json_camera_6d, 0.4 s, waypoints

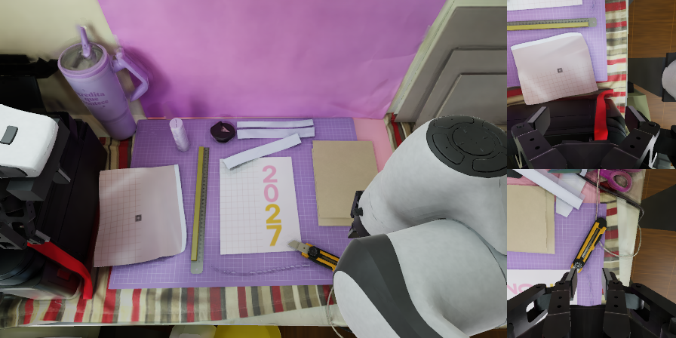R 178 127 565, 0 45 89, 5 89 -45, 30. L -296 57 490, 1 49 87, -3 87 -49, 85. Camera 757, 1 -47 -88
{"right": {"position": [0.178, 0.127, 0.565], "rotation": [0.999, -0.047, 0.026, 0.054, 0.889, -0.454], "gripper": 0.030}, "left": {"position": [-0.296, 0.057, 0.490], "rotation": [0.999, 0.026, -0.022, -0.033, 0.870, -0.492], "gripper": 0.085}}

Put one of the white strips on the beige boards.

{"right": {"position": [0.033, 0.197, 0.678], "rotation": [0.992, -0.109, 0.069, 0.128, 0.877, -0.464], "gripper": 0.030}, "left": {"position": [-0.296, 0.057, 0.490], "rotation": [0.999, 0.026, -0.022, -0.033, 0.870, -0.492], "gripper": 0.085}}
